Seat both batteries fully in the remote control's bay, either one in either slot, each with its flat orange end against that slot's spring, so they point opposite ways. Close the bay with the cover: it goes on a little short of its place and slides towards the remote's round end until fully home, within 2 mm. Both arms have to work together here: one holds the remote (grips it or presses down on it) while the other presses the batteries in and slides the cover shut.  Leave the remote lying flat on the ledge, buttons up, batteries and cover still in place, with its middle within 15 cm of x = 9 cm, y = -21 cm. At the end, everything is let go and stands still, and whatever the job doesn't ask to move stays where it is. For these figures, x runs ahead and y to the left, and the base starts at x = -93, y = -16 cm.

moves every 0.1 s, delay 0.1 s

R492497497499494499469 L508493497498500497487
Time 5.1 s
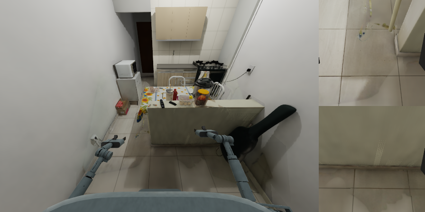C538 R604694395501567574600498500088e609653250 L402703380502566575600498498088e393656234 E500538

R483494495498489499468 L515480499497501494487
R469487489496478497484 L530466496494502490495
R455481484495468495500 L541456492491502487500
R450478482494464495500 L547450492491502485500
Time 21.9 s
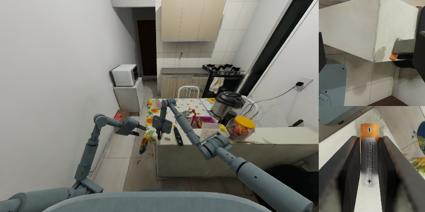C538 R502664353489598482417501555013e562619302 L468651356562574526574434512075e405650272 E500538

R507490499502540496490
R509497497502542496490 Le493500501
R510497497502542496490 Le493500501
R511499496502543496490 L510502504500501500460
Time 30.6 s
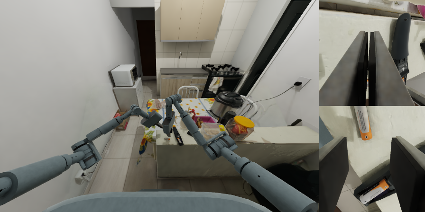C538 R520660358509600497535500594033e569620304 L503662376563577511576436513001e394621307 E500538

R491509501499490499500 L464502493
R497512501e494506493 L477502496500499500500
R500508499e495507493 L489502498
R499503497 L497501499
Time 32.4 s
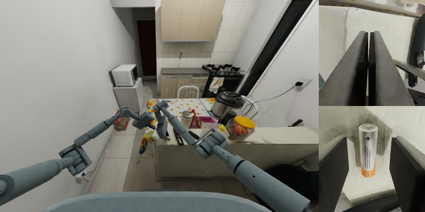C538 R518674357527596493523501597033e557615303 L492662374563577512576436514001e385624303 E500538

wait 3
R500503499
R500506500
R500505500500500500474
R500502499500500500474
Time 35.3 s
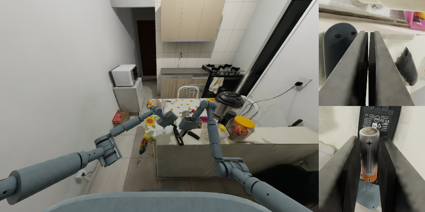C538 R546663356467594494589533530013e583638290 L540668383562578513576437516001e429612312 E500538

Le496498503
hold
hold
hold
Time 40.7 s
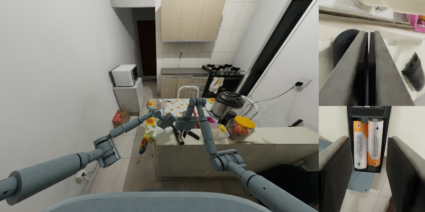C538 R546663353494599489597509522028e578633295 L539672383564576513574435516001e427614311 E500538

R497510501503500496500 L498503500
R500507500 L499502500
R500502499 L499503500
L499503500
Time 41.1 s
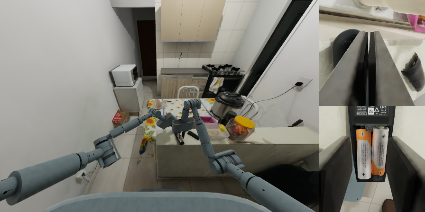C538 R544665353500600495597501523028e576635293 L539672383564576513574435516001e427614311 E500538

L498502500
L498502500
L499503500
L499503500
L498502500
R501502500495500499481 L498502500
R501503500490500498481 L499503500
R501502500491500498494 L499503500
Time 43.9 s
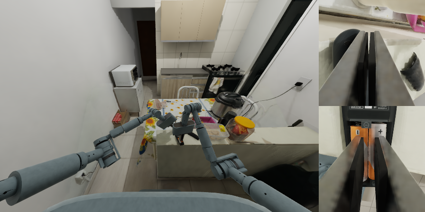C538 R545669351500600498597500523008e579638290 L540672384564576513574435516001e427614311 E500538

R500484502498500500500 L498503500
R510480511502493502540 L498503500
R520478520508487505540 L498503500
R533485526512482507538 L499503499
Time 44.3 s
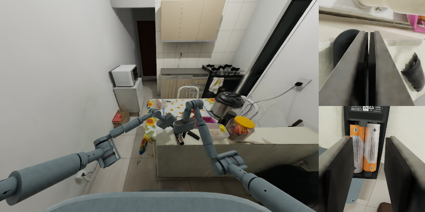C538 R549661355497600501595502532045e584637292 L539672384564576513574435516001e427614311 E500538

R538495529515478508517 L499503500
R542498529515478509500 L499503500
R542498528515478509500 L499503500
R535503523512483507500 L499503499
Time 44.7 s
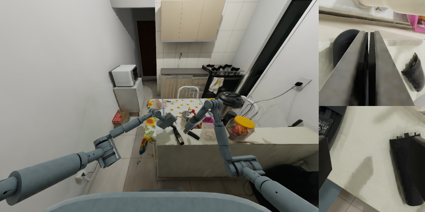C538 R562659367482597518579503561062e599639291 L539672384564576513574435516001e427614311 E500538

R526507516509487505500 L498503499
R515511507504493502500 L498503500
R505514501 L499503500
R500509500 L499503500
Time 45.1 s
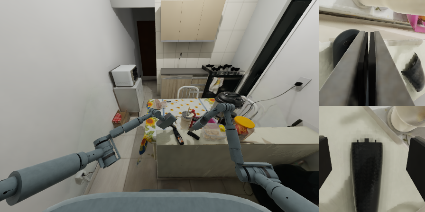C538 R572661373472593526569500573062e610641286 L539672384564576513574435516001e427614311 E500538

R500504499 L499503500
L499503499
L499503499
L499503500
L499503500
L499503499
L499503499
R498509499501499500500 L498503500
R496517499502499499500 L499502500
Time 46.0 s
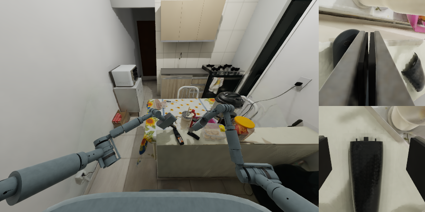C538 R571663373472592526568500573062e610643284 L539672384564576513574435515001e427614311 E500538

R497523498 L499503500
R498525498 L499503499
R500521498 L499503499
R500517498 L499503500
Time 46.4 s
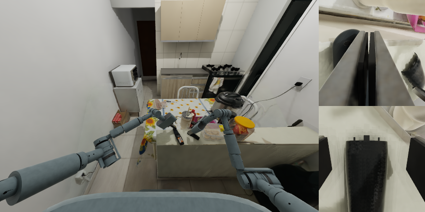C538 R571671373473592527568498573062e610645281 L539672384564576513574435515001e427614311 E500538

R500509499 L499503500
R500503499 L499503500
L499503499
L498503499
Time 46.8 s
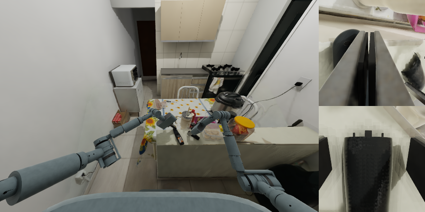C538 R571674373473592527568498573062e610646279 L539672384564576513574435515001e427614311 E500538

L499502500
L499503500
L499503500
L499503500
R499503500 L499503499
R499504501 L499503499
R500503500500500500475 L499503500
R500502500500500500475 L498503500
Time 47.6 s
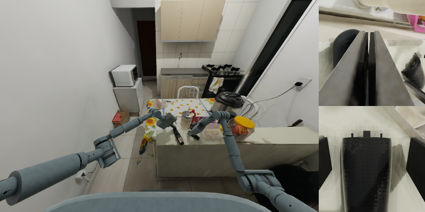C538 R571675373473592527568498573047e610646279 L539672384564576513574435515001e427614311 E500538

R500501500500500500491 L498503500
L499503499
L499503499
L499503500
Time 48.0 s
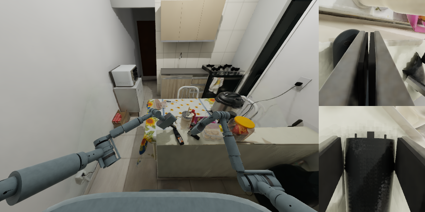C538 R571675373473592527568498573042e610646279 L539672384564576513574435515001e427614311 E500538

R500501499500499500506 L499503500
L499503499
L499503499
L498503500
L499503500
L499503500
L499503500
L499503499
L498503499
L499503500
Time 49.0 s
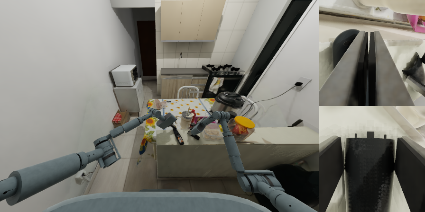C538 R571675373473592527568498573042e610646279 L539672384564576513574435515001e427614311 E500538

L499503500
L499503500
L499503499
R500493500 L499503499
R500484500 L498503500
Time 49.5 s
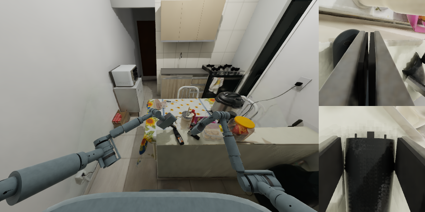C538 R571675373473593527568498574042e610646279 L539672384564576513574435515001e427614311 E500538

R493474498498505499500 L499503500
R487467495497510498500 L499503500
R472476490494521497500 L499503499
R461489485490532496500 L499503499
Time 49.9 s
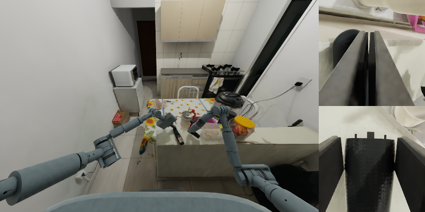C538 R566663370482595526581500559042e602643285 L539672384564576513574435515001e427614311 E500538

R454497484492527497500 L499503500
R454500487494520498500 L499503500
R460506489495514499500 L498503499
R467510491497510499500 L498503499
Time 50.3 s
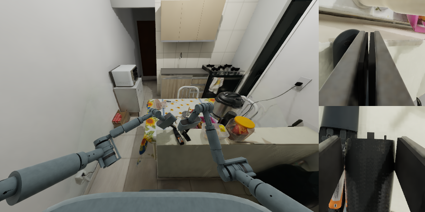C538 R547663364493598520596501529042e585641287 L539672384564576513574435515001e427614311 E500538

R481512494498505499500 L499503500
R493513497 L499503500
R499509499 L499503499
R500503499 L499503499
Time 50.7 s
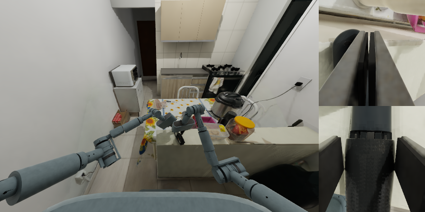C538 R542667362494598519597501524042e579641286 L539672384564576513574435516001e427614311 E500538

L499503500
L499503500
L499503499
L499503499
L499503500
L498503500
R500505500 L498503500
R500508500 L499503499
R501508499 L499503499
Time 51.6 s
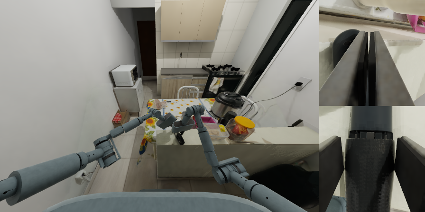C538 R542668363494598519597501524042e580641285 L539672384564576513574435515001e427614311 E500538

R501506499 L499503500
R500505499 L499503500
R500505499 L499503499
R500504501 L499503499
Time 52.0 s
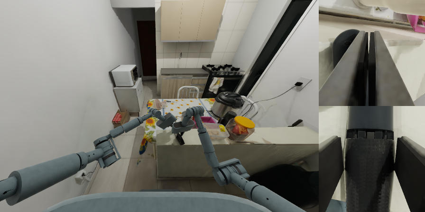C538 R542670362494598519597501524042e580642284 L539672384564576513574435515001e427614311 E500538

R499503503 L499503500
R499502503 L499503500
R499502503 L499503499
R499502504 L499503499
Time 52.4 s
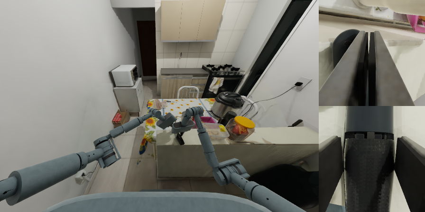C538 R542671363494598518597501524042e580642285 L539672384564576513574435516001e427614311 E500538

R499502504e505498505 L499503500
R500501502e505499504 L498503500
L499503499
L499503499
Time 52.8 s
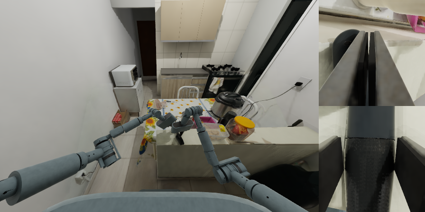C538 R542671364494598518597501524042e581641286 L539672384564576514574435515001e427614311 E500538

L499503500
L499503500
L499503499
L499503499
L499503500
R500501500500500500516 L498503500
R500501500500500500516 L499503499
R500501499500500500506 L499503499
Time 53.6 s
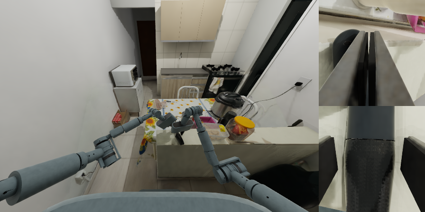C538 R542671364494598518597501525055e581641286 L539672384564576514574435515001e427614311 E500538

L499503499
L499503499
L499502500
R500502499504500501500 L499503500
R500502498509500502500 L499503499
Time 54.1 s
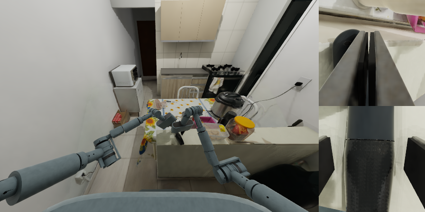C538 R542671365494597521597501525058e583644281 L539672384564576514574435516001e427614311 E500538

R502504494521501505500 L499503499
R502504491531501507500 L499503500
R504507484537500508500 L499503500
R504507483542500509500 L498503500
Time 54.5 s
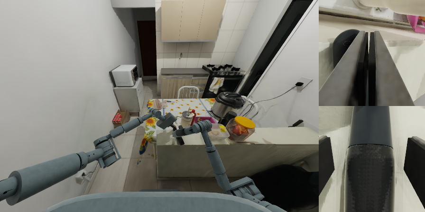C538 R542670365486582556597501523058e591654260 L539672384564576513574435516001e427614311 E500538

R506511480537501508500 L499503499
R505512480534500507500 L499503499
R504511484527500505500 L498503500e496498503
R502511486520500504500 L499503500e496497503
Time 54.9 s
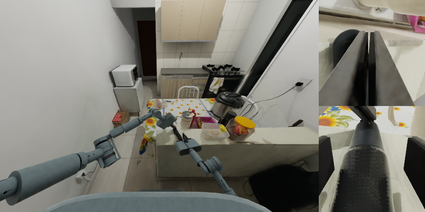C538 R544671360479530593598499522058e607659216 L539672384564576513574435515001e427614311 E500538

R502507492513500503500 L498503500
R501507494507500502500 L499503500
R501503498503501501477 L499503500
R500503498500501500477 L499503499
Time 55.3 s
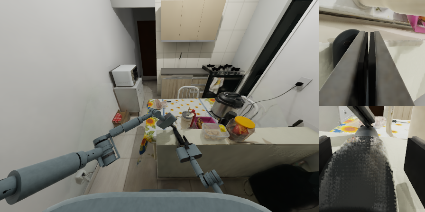C538 R545671358478516596598500522051e602657204 L539672384564576513574435516001e427613312 E500538

R500501499500500500491 L499503499
R500501500500500500492 L498503500
R500501500500500500492 L498503500
L499503499
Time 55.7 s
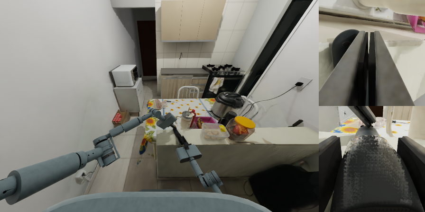C538 R545671358479516596598500522043e600656203 L539672384564576513574435515001e427613312 E500538

L501499500
L503494501
R500489498 L503487500
R500478496 L503481500
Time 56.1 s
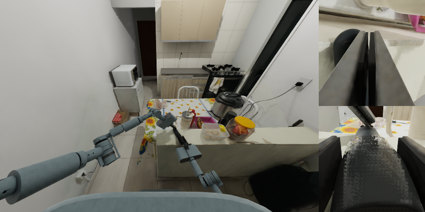C538 R545671358479517596598500521043e602656203 L539671383562577513575436516001e426612313 E500538

R500482496504497484490 L492472497500500500539
R499487497508495467490 L482463493500500500539
R499494498510494457490 L469468490500500500522
R499498499512493451490 L460474486
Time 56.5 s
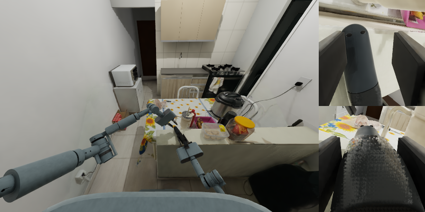C538 R545665356480516597587457525043e608657206 L532656381563577513575436515041e418612314 E500538

R499499499512493450490e521501514 L457477485
R498500499512493451490e521500515 L458477485e466515492
R498500499511493450490 L461479486e471514491
R499500499511494449490 L466481487
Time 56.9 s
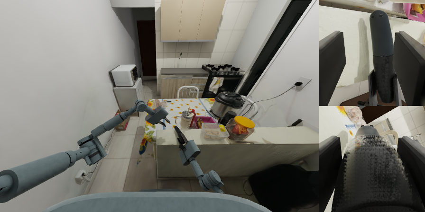C538 R545665356481513597538409520043e616657212 L517647374562577513576437515041e404615312 E500538

R498499499512494450490 L476487491
R498500499512494450490 L485493495
R499500499511495449490 L493497498
R499500499511496449490
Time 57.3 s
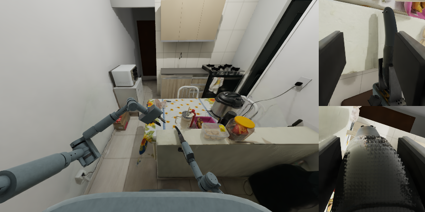C538 R544665355482511598460408503043e625656221 L508642371562577513576436515041e397617311 E500538

R499500499511496450490
R499501498510496451490
R499501499508496456490
R499501500507497463490
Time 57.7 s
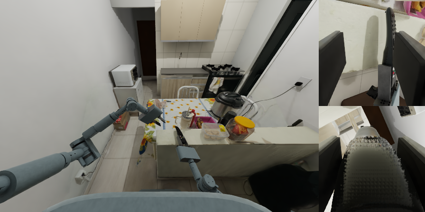C538 R544665355483508598406469486043e631655229 L508642371563577513575436515041e396617311 E500538

R499503499506498473490
R499505499504499482490
R500510499502499491490
R500514500
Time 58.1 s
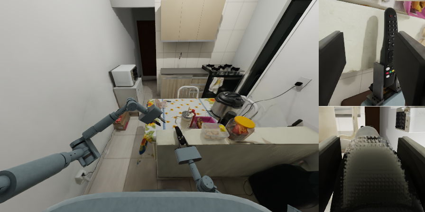C538 R544667354483506598401499483043e632655231 L508642371563577513575436515041e396617311 E500538

R499509500e495502494
R499503499e495502494
hold
hold
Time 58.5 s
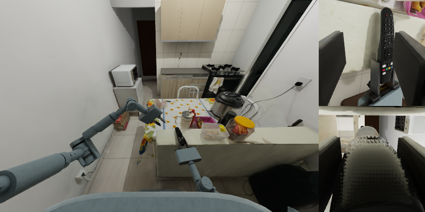C538 R545670355483506598401500483043e632655230 L508642371563577513575436515041e396617311 E500538

hold
R500502500
R500503500
R500504500
R500504500
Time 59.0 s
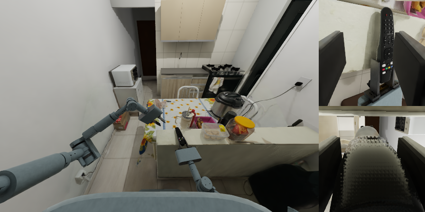C538 R545670355483506598401500483043e632655230 L508642371563577513575436515041e396617311 E500538

R500504500
R500504499
R500504499e496501494
R500504500e495502494
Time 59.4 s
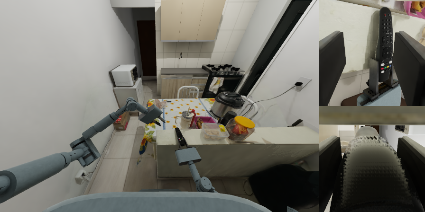C538 R545672355483506598401500483043e631655230 L508642371563577513575436515041e396617311 E500538

R500503500
R500503499
R500503500
R500504500
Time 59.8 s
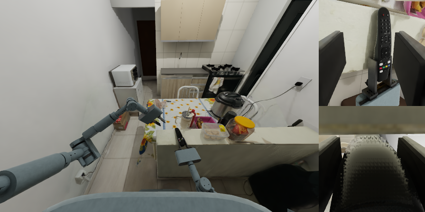C538 R545672355483506598401500483043e630656228 L508642371563577513575436515041e396617311 E500538

R500504500
R500503499
R500503499
R500504500
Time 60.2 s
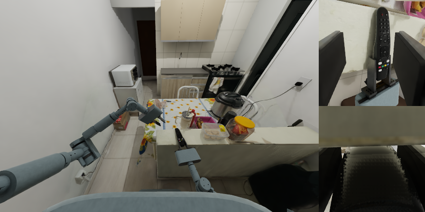C538 R545673355483506598401500483043e630656228 L508642371563577513575436515041e396617311 E500538

R500504500
R499503499
R500503500
R500503500
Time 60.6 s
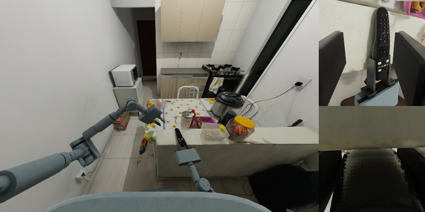C538 R545674355483506598401500483043e630656228 L508642371563577513575436515041e396617311 E500538

R500500500
hold
hold
hold
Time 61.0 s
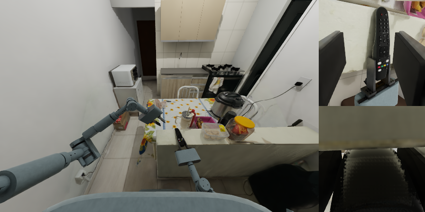C538 R545674355483506598401500483043e630656228 L508642371563577513575436515041e396617311 E500538

hold
R500501500500500500517
R500501500500500500517
R500501500500500500507
